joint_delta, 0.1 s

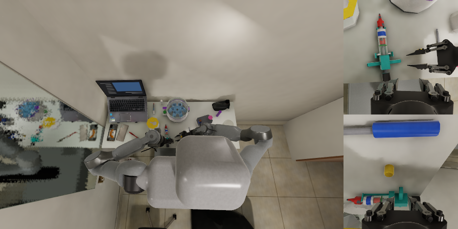R joints -3 43 -81 96 -142 -1 22, 284 35 43, -10 76 -64, -99 -13 1, 30. L joints 45 -34 24 -130 -127 26 -67, 240 75 131, 10 -35 -93, 2 -93 36, 48. Camera 29 41 1296, 36 2 -93, 2 -100 -2

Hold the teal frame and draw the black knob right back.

R500500500500500500500499 L496472522531501484449499
